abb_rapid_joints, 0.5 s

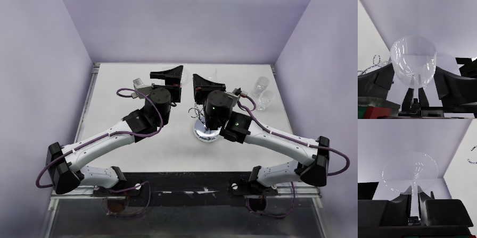R joints 62 73 66 4 60 92, 296 -27 404, 100 3 -4, -4 -1 -100, 13. L joints -56 68 62 3 -48 -94, 304 41 398, 99 -14 -3, 4 1 100, 86. Camera -203 58 957, 51 -3 -86, -1 -100 3
T_ROB_R: MoveAbsJ [62.1,73.0,66.4,3.8,60.5,91.8], vmax, fine, tool0;
T_ROB_R: g_MoveTo 13.0;
T_ROB_L: MoveAbsJ [-56.4,68.5,62.4,3.1,-48.3,-93.7], vmax, fine, tool0;
T_ROB_L: g_MoveTo 86.1;

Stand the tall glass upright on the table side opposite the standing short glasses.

T_ROB_R: MoveAbsJ [62.1,73.0,66.4,3.1,60.5,91.9], vmax, fine, tool0;
T_ROB_R: g_MoveTo 0.0;
T_ROB_L: MoveAbsJ [-56.4,68.5,62.5,3.2,-48.3,-93.7], vmax, fine, tool0;
T_ROB_L: g_MoveTo 62.4;
